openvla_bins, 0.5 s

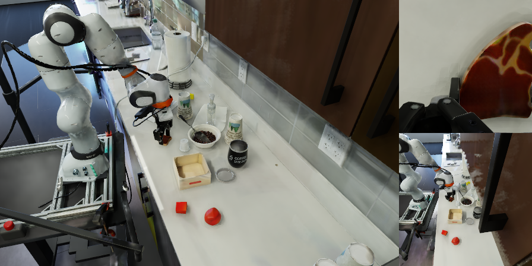R -173 31 1419, 0 78 62, 41 -57 71, 65. Camera 925, 0 -78 -63

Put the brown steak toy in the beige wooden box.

138 108 91 128 129 129 70
